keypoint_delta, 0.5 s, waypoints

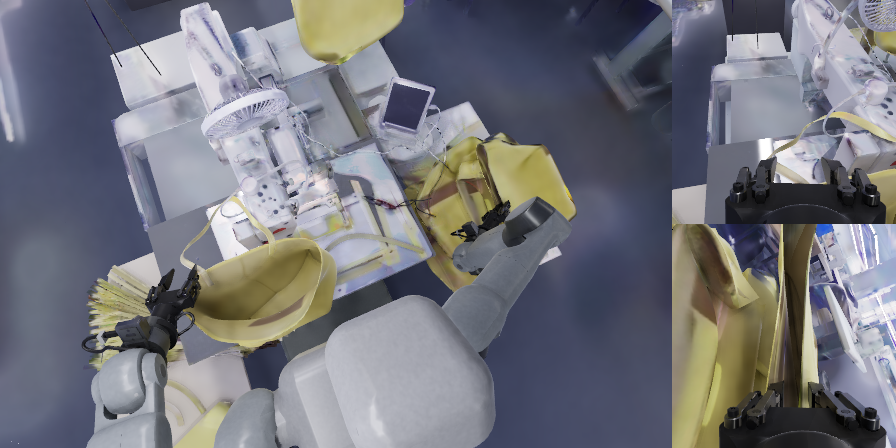R 624 1290 428, 62 30 72, 46 -89 -3, 26. L -342 830 114, -8 67 73, 98 -8 18, 53. Camera 1594, 0 97 26, 100 0 0

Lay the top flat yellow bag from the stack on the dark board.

R544436464500470511472515515 L498483550528493499510478529
